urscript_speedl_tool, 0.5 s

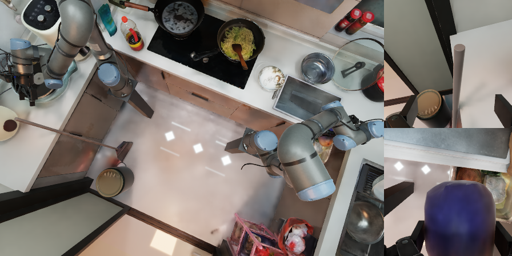R 801 1083 114, 0 100 0, 96 0 -28, 76. L -895 958 285, -26 54 -80, -87 23 44, 87. Camera 2030, 0 99 15, 100 0 0

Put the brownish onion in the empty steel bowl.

speedl(in_tool([0.309, -0.011, -0.082, -0.01, 0.01, -1.25]), a=5) # right
rq_move(151) # right
speedl(in_tool([0.000, 0.000, 0.000, 0.00, 0.00, 0.00]), a=5) # left
rq_move(0) # left
